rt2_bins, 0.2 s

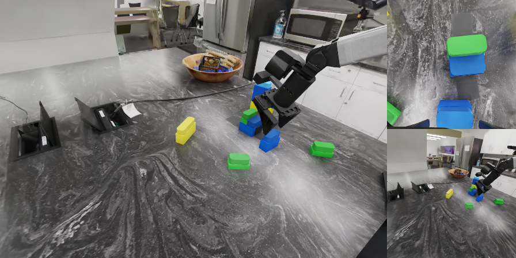R 354 -30 81, 38 -16 -91, -40 -92 -1, 74. Camera 288 568 460, 43 -69 -58, -84 -54 2

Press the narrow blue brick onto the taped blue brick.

0 128 128 124 128 128 128 2
